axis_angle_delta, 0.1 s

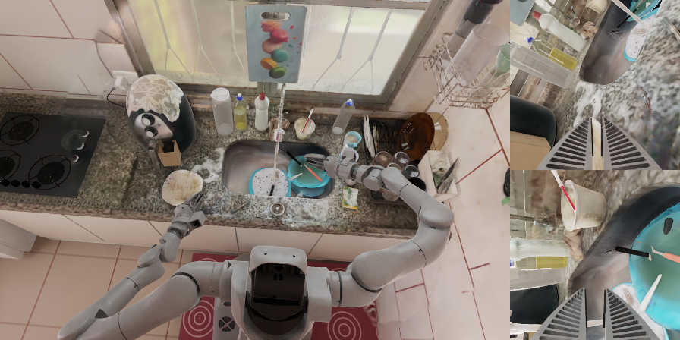R 620 -156 222, 49 71 -49, -28 -41 -87, 25. L 405 324 208, 88 -18 -44, -47 -42 -77, 12. Camera -115 49 1420, 48 3 -88, 7 -100 1

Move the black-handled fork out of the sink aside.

right position: 0.0 0.0 0.0; rotation: 0.32 0.82 -0.48 0.1; gripper: 2.6
left position: 2.3 -2.9 0.2; rotation: -0.92 0.22 0.32 6.5; gripper: 0.4
